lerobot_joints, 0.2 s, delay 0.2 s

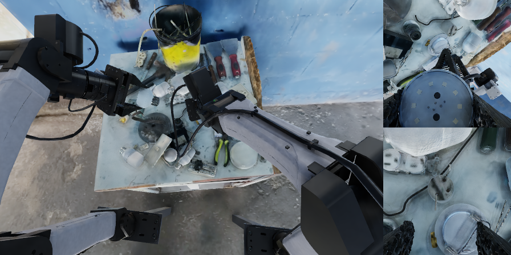R joints 38 109 74 -22 8 13, 392 38 86, 52 21 -83, 37 -93 -1, 55. L joints 8 86 82 -68 33 -62, 326 185 227, 33 -50 -80, 81 -29 52, 53. Camera 96 9 613, 37 8 -92, 10 -99 -5
{"right_j1.pos": 37.5, "right_j2.pos": 108.9, "right_j3.pos": 74.2, "right_j4.pos": -21.6, "right_j5.pos": 8.1, "right_j6.pos": 12.9, "right_grip.pos": 58, "left_j1.pos": 8.4, "left_j2.pos": 85.7, "left_j3.pos": 81.6, "left_j4.pos": -67.5, "left_j5.pos": 32.9, "left_j6.pos": -61.9, "left_grip.pos": 57}

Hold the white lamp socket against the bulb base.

{"right_j1.pos": 38.1, "right_j2.pos": 109.1, "right_j3.pos": 73.3, "right_j4.pos": -18.1, "right_j5.pos": 9.5, "right_j6.pos": 12.7, "right_grip.pos": 59, "left_j1.pos": 8.4, "left_j2.pos": 85.7, "left_j3.pos": 81.6, "left_j4.pos": -67.5, "left_j5.pos": 32.9, "left_j6.pos": -61.9, "left_grip.pos": 46}
